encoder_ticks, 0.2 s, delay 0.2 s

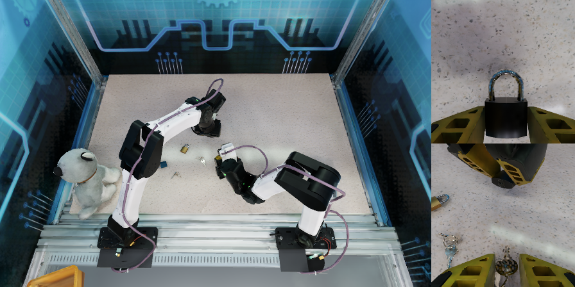R joints 55 102 30 42 30 16, 293 -21 49, 83 34 -44, 38 -93 0, 16. L joints -35 125 102 -50 -2 -27, 400 23 55, 25 -13 -96, -17 -98 8, 31. Camera -177 -7 949, 51 1 -86, 0 -100 -1
2678,3213,2394,2527,2390,2225,16,1644,3475,3206,1482,2026,1741,31

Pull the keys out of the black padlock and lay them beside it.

2642,3314,2484,2510,2397,2236,0,1630,3533,3202,1565,1982,1836,0
